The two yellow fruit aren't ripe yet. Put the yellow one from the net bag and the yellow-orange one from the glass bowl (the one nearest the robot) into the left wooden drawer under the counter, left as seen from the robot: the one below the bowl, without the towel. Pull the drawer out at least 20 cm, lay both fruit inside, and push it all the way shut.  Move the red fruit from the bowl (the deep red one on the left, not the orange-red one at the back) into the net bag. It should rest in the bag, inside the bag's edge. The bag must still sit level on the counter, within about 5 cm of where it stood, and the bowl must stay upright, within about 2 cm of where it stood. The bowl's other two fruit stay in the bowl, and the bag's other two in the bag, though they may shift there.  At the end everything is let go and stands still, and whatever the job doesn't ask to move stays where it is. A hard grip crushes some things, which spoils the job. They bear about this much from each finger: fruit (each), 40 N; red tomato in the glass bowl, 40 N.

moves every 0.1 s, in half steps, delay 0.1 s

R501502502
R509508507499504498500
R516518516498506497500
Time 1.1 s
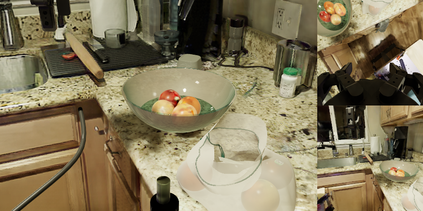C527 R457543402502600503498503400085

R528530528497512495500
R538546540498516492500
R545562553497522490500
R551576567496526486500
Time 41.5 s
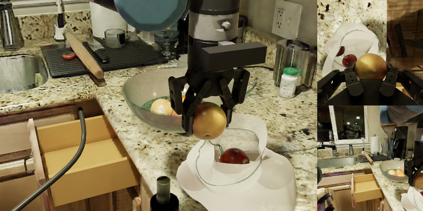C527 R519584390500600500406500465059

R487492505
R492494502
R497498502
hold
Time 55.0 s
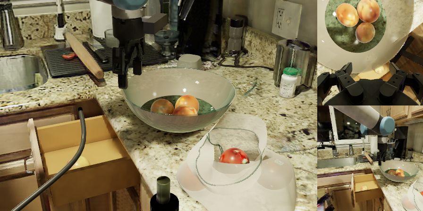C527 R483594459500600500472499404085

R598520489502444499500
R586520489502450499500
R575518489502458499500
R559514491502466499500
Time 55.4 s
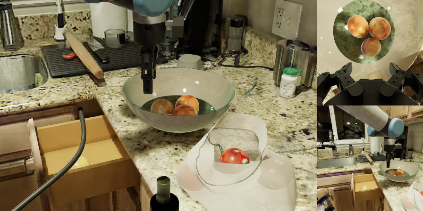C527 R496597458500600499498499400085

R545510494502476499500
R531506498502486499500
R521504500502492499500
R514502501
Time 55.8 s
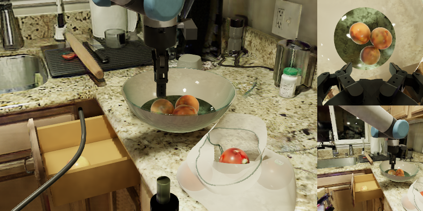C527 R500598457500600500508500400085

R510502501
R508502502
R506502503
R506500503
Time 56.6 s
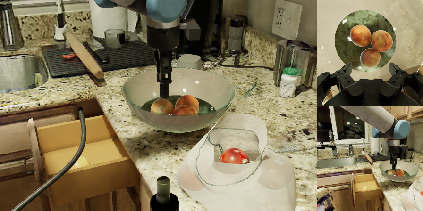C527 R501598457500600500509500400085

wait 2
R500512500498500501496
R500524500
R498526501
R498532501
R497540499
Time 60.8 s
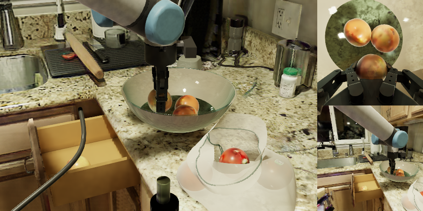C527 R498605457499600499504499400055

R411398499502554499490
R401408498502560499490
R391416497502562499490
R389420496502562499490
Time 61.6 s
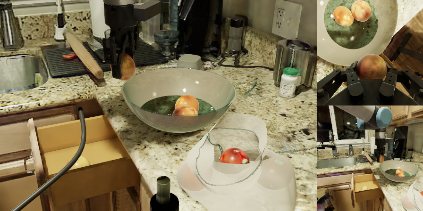C527 R474584457499600500456499410055

R383426494502564499490
R385426493502562499490
R412444496502548499490
R440462496500532500490
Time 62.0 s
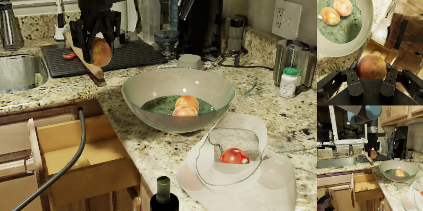C527 R461575456500600500435500424055

R464478498500518500490
R480490498500508500490
R490494499
R495496499
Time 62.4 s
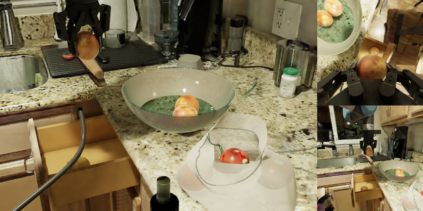C527 R457573456499600499429499430055

hold
hold
hold
hold
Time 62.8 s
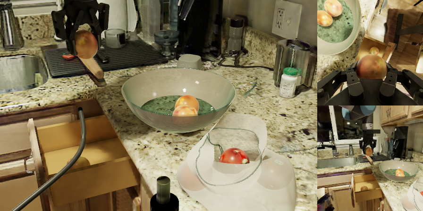C527 R456572456500600500429500430055

R502512508500502500490
R503540524502506499490
R499584549502514499490
R491638575502522499490
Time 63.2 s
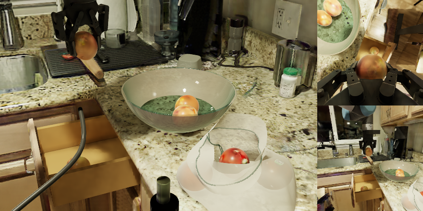C527 R456575457500600500428500431055

R477688595500530500490
R460730605500536500490
R463690582500528500490
R446706578500530500490
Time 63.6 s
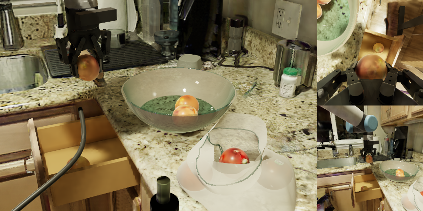C527 R453597468500600500420500440055

R431716568500532500490
R417728560500536500490
R408726549502536499490
R414700535502532499490
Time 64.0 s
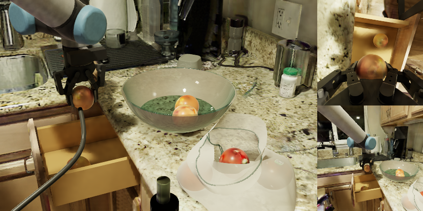C527 R446619475500600500414499450055

R429654521502524499490
R452602512500516500490
R472562507500508500490
R486534504
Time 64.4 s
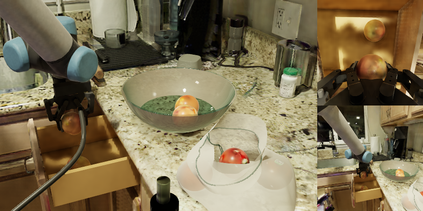C527 R437639478500600500408500460055

R495518503
R498510504
R499506503
R499504503
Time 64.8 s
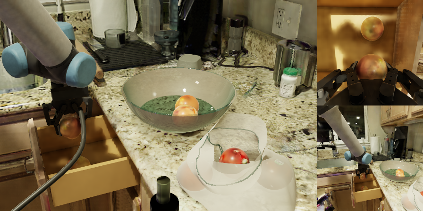C527 R436641478500600500408500460055

hold
hold
R501512502
R501522502
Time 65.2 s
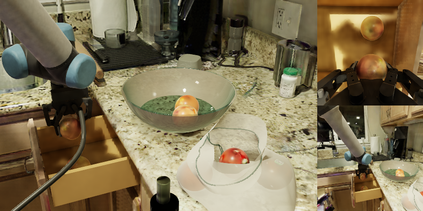C527 R436642478500600500408500460055

R503522501
R502528499
R500534500
R499528498
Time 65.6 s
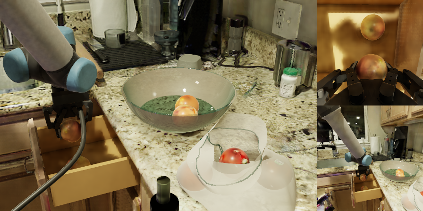C527 R436645479500600500408500460055

R499534498
R499536498
R501530497
R501534497
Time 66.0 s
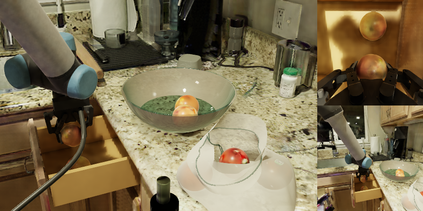C527 R436649479500600500408500460055

R501536497
R499530498
R499534498
R499536498
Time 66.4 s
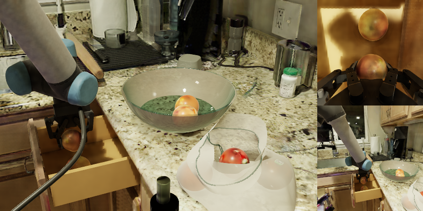C527 R436653479500600500408500460055

R501530497
R501526497
R501524497
R501520497
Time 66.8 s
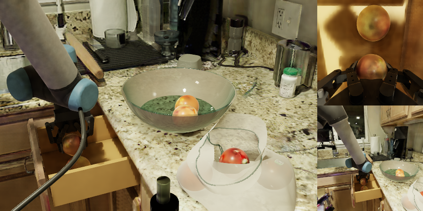C527 R436656479500600500408500460055

R499518498
R500512500500500500520
R500508500500500500520
R502504499500500500520
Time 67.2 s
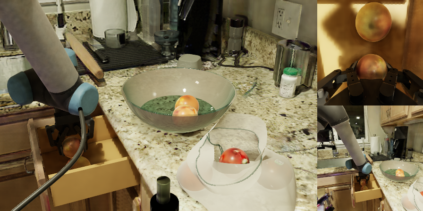C527 R436659478500600500408500460055

R502500499500500500520
R502500499500500500515
hold
hold
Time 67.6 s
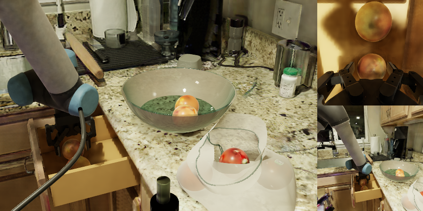C527 R436659478500600500408500461074

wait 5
R500468500
R498438501
R489404493502500499500
R479380484501500497500
R456376465504500491489
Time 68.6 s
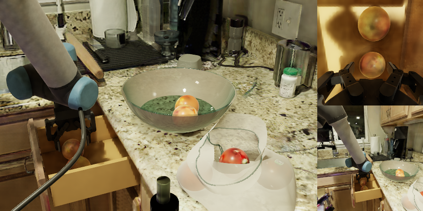C527 R436651478501600501408501461074

R436378450505500485489
R419386436507500480480
R409394428509500476480
R427422443508500482490
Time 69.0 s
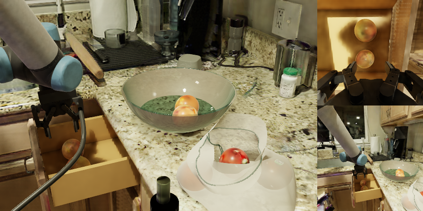C527 R428637472507600503408507461063

R449448460506500487491
R471470478505500492500
R485484490
R494492497
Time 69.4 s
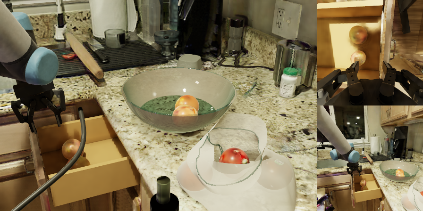C527 R422631468512599505409513461055

R497494499
R498496501
hold
hold
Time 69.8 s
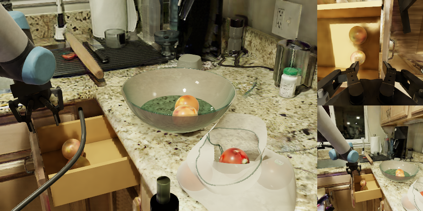C527 R422630467513599506409514461055

hold
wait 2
R491502493501500495460
R483502487503500489460
R474504480505502485460
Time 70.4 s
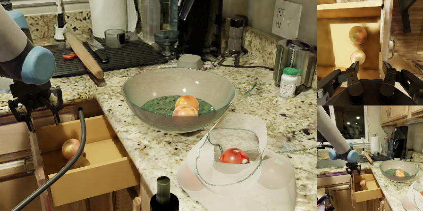C527 R421630467514599506409515461055

R467504475508502482490
R463502473508500479460
R462502471508500479473
R462502471510500478485
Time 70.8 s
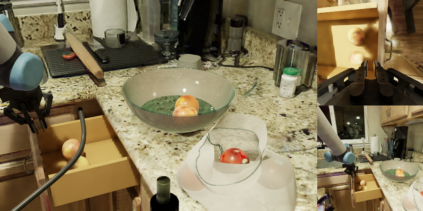C527 R417631464522597509411523462015

R462502471510500478485
R462504471510500478500
R462508471511500475500
R462512471510500473500
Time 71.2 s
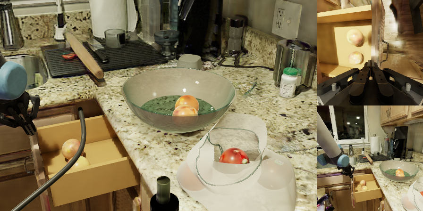C527 R413631461531594514413534463001

R465516472510500473500
R468522473509500476499
R470528476508500479499
R473530478506500483499
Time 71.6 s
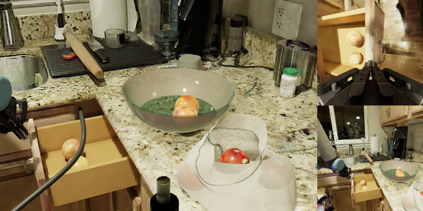C527 R409632459540590517417543465001

R481536483505500485499
R485540486505500488499
R488544488505500488499
R492548491504500491499
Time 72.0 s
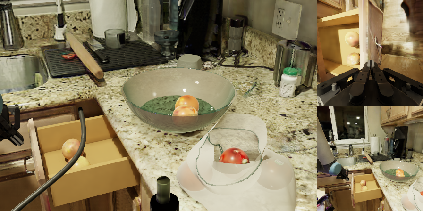C527 R407637457546586520420550466001

R496550493504500491499
R497552495504500491499
R503550498504500491499
R510550501504500491499
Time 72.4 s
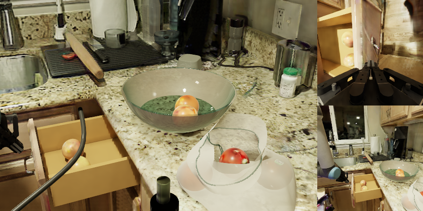C527 R406642456549584521422554467001

R514546504502500492499
R524534509501500495499
R530524512
R537514515
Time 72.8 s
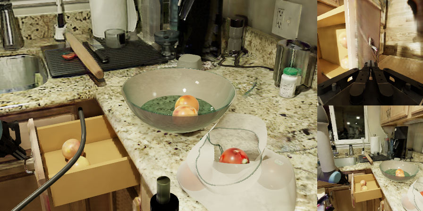C527 R408647457552582523424557468001

R543508519
R544506520
R547504521
R547504521
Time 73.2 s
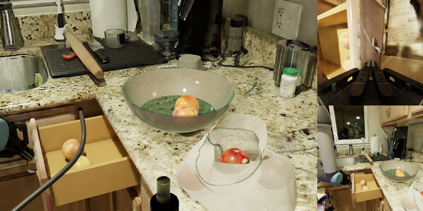C527 R413648459552582523425557468001

R543502519
R543502519
R543502519
R544502520
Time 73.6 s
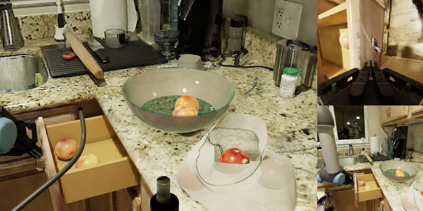C527 R418648461552582523425557468001

R547502521
R542502520
R543502519
R543502519
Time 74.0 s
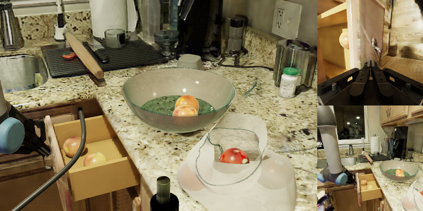C527 R422648463552582522425557468001

R544502520
R547502521
R543502519
R543502519501500497499
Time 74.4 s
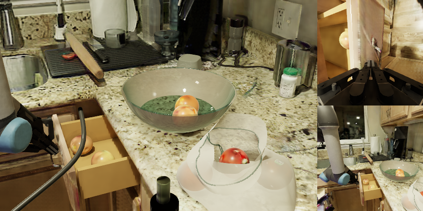C527 R427648465552582523425557468001

R543502519503500494499
R546502519504500491499
R547502521506500490499
R544502520504500491499
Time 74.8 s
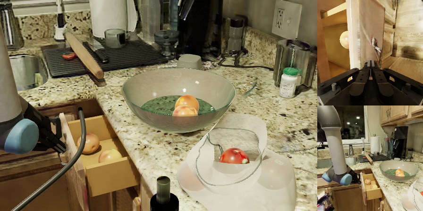C527 R432648467554581523426559468001

R544502520505500488499
R546500519505500485499
R547500521508500482499
R549500520509500481499
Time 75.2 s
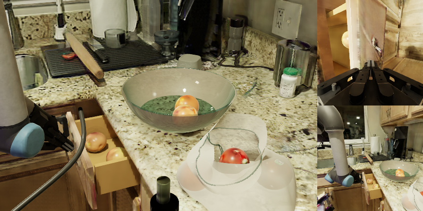C527 R437648469558578525429563469001

R546500519508500482499
R546500519508502482499
R546500519508502482499
R549498520509502481499
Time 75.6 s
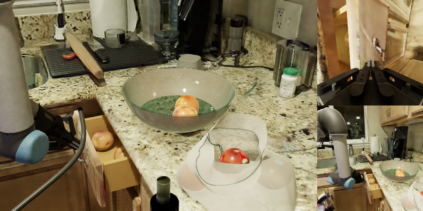C527 R443648472564571528434570472001

R549498520508500479499
R546498519508500482499
R545498518508500482499
R545500518508500482499
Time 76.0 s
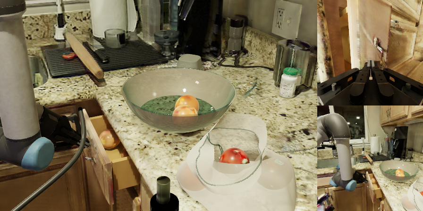C527 R448648474569566530439575474001

R542500517508500482499
R541500515507500484499
R539500514507502484499
R536500514505502485499
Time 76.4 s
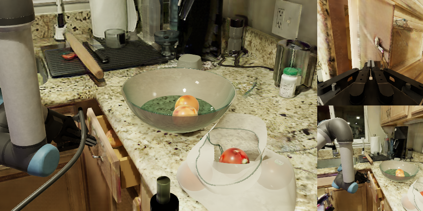C527 R453648476574559532446581477001

R529500511505502488499
R527500510504500491499
R526500508503500494499
R524500509501500495499
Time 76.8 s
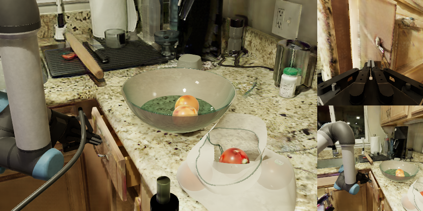C527 R456647477577555533449583478001

R523500507
R521502508501500495499
R520502507
R517502506
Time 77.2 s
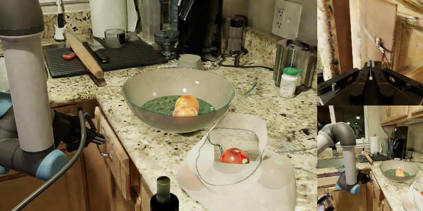C527 R458647478578554533451584479001

R516502504
R515502505
R514502504501500497499
R514502504
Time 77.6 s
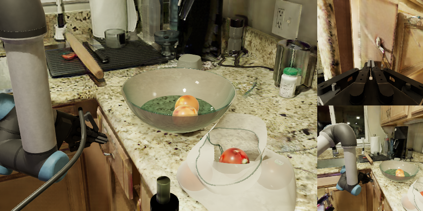C527 R460647479578552534452585479001

R512502505
R512502505
R512502505
R511502503502500499499
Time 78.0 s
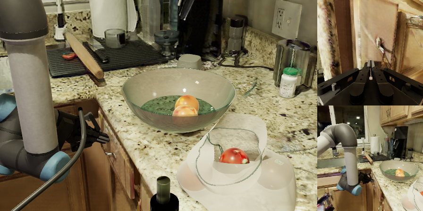C527 R461647479579552534453586479001

R511502503
R511502503501500497499
R511502503
R512502505
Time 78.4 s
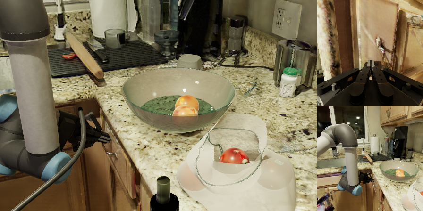C527 R462647480579551534453586480001

R511502503
R509502504
R508502502
R505502501
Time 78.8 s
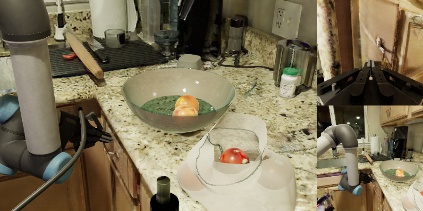C527 R462647480579551534454586480001

R504502500
R503502501
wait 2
R503502501
R505502501
R505502501
R505502501
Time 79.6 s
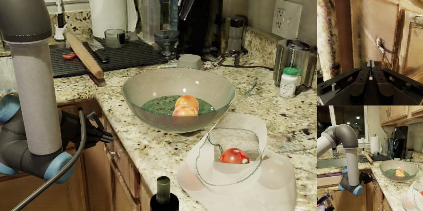C527 R464647480579550534454586480001

R505502501
R505500501
R505500501
R505500501
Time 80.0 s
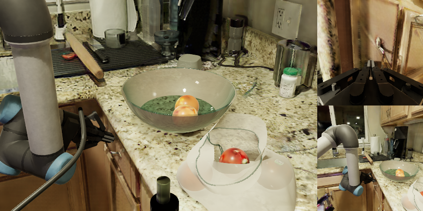C527 R464647481579550534454586480001

R506500503
R500500500
hold
R499500498
R496498498
R496498498
R494498497
R494498497
R472480488
R450462478
R429436470499500505516
R414416465495500512516
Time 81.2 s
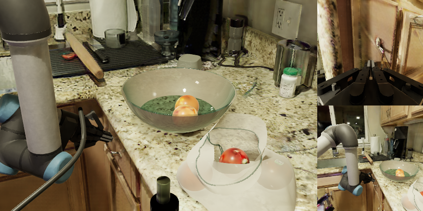C527 R461645479579550534454586480001

R412396461490500522540
R412384461486500531540
R417376461483500538540
R418374463482500541540
